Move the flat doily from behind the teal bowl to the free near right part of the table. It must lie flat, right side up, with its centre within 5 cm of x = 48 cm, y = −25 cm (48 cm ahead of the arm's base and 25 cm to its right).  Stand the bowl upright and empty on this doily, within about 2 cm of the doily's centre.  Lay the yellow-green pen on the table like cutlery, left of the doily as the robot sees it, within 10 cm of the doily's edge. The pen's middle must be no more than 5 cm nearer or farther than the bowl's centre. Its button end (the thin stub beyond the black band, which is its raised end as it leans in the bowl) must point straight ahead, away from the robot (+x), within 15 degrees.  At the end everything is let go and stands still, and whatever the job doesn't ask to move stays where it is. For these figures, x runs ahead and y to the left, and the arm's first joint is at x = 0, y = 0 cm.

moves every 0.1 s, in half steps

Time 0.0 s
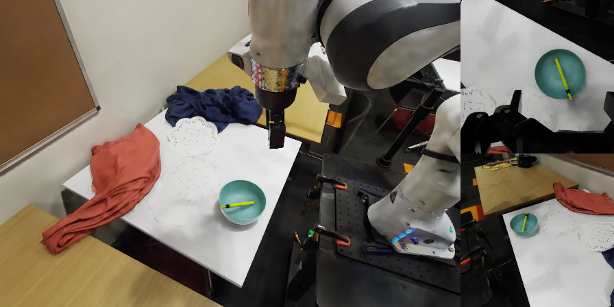C543 R532584356519593531502531405088e634483333

R495522509496496502460
R490546521492492503460
R480586538485484505460
R475618556478480507466
R472640566472476508476
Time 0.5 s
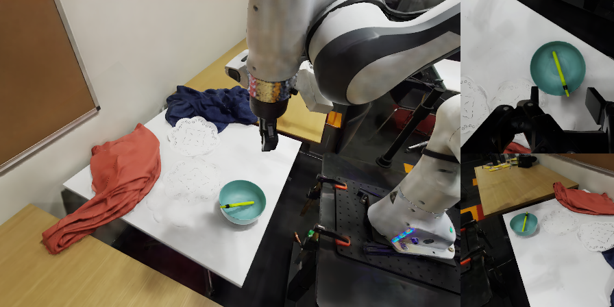C543 R529595360514596526508525404050e630484335

R470650567471474506485
R467652565469474505495
R464652562469472505500
R462652562468472504500
R460652564468470504500
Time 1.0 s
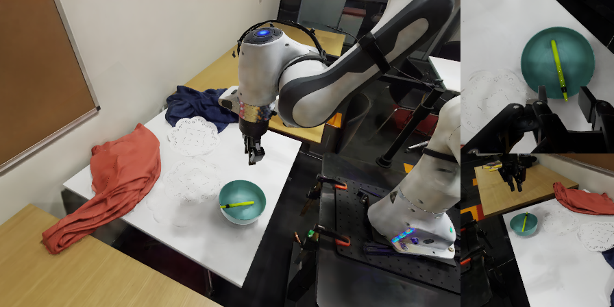C543 R525624372508599509524507403040e612487345

R458652567468470504500
R451652568469470502500
R444648573470470501500
R440646575470470501500
R439620566475476502500
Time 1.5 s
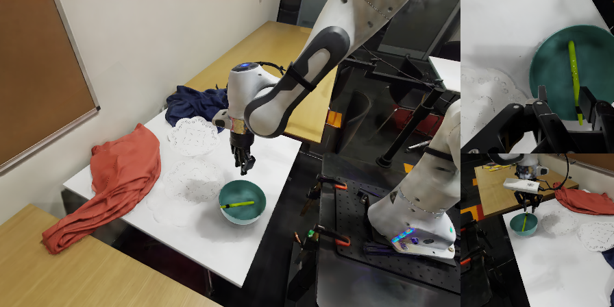C543 R522650385509599492541489409040e592499359

R441596555479482503500
R451558534486488504500
R463528515490492502500
R472506502493496502500
R479494497496496502500
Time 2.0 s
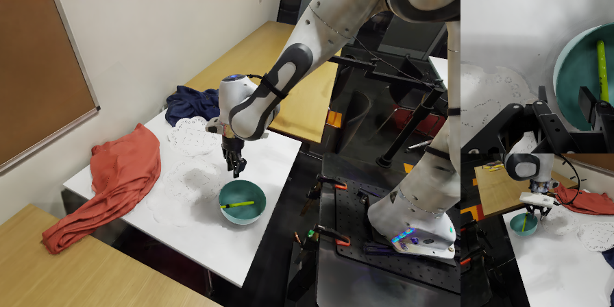C543 R517661390508599487546485413040e583509368

R486492498
R490492499
R496494499
R497496500
hold
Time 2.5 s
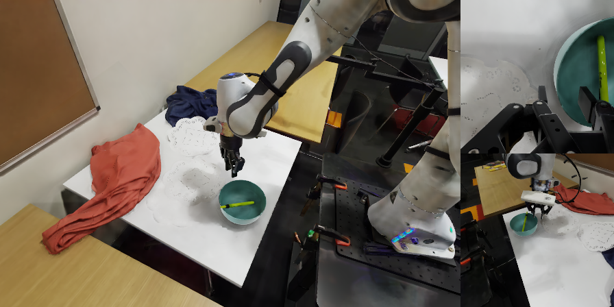C543 R515659390508599486547484413040e583509368

hold
hold
hold
hold
R502524494
R504544493
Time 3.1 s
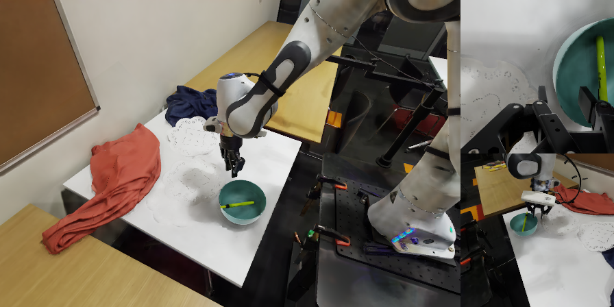C543 R516660390509598485547483414040e583510369

R506572490
R504592490
R498588493
R494574495
R489546501505500504500
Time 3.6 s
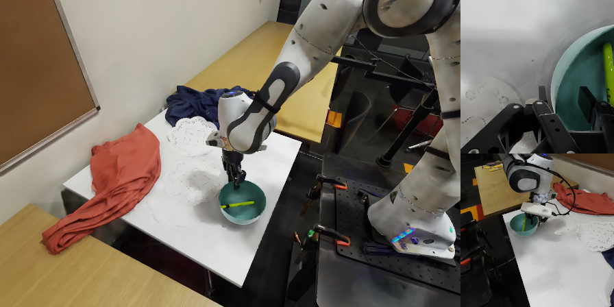C543 R518674387510598483546480414040e578516372

R485522505505500504500
R485508508506500505500
R486500507506500505500
R490500505506500505460
R492502503506500505460
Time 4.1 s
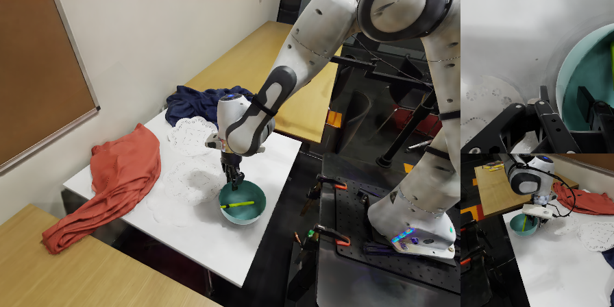C543 R517675387509598483546481413032e577518373

R495502503505500504464
R500502500504500501474
R504502501503500500484
R507502501503500500494
R509502502
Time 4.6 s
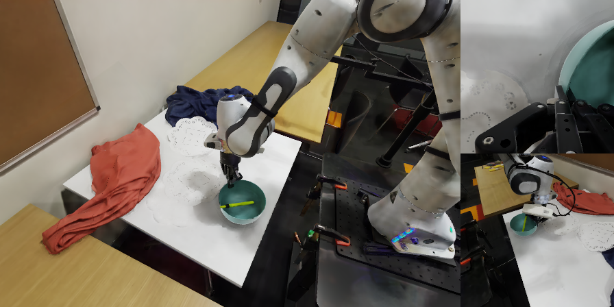C543 R515675387508598484547483413003e577518372

R509502502
R509500502
R509500502
R509500502
R509500502
R509500502
R508478494
R507456483
R507450450
R505444419
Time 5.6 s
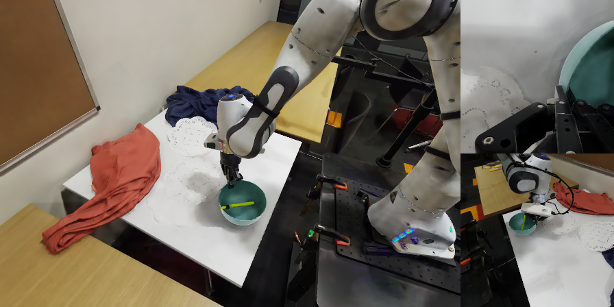C543 R515674384507599485547483414003e577517371

R504468405
R505494406
R508518433
R509534460
R506526484
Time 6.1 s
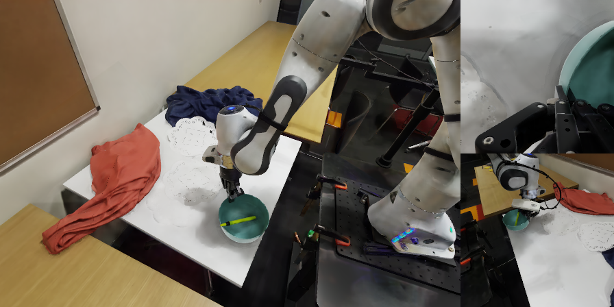C543 R516675370508599486548484414003e575515365

R500518497
R499506502
R499506502
R499506502
R499506502
R499506502
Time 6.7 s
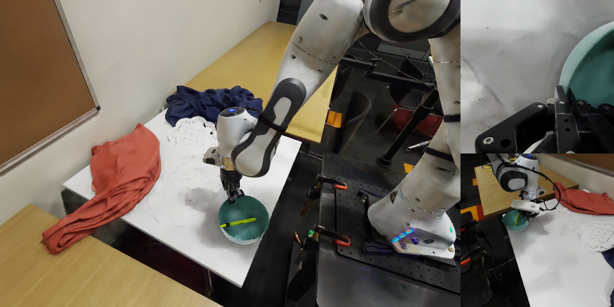C543 R516676370508599486548484414003e575516365

R499506502
R499506502
R499506502498500499537
R499506502498500499537
R499506502498500499534
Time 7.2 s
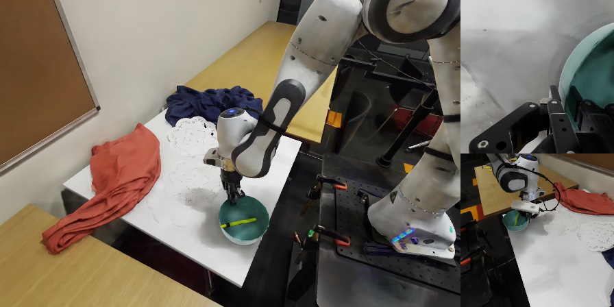C543 R517677370508599485547483413021e575516365

R495500503500500500525
R492494503500500500515
R492492501500500500506
R496492499
R500494497
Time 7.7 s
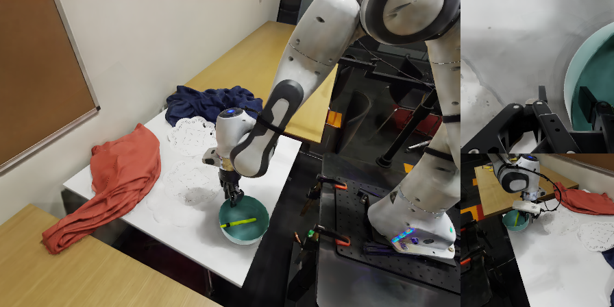C543 R515677370508599486547484413040e574517366

R504496495
R504496495
R505496497
R505496497
R506496500
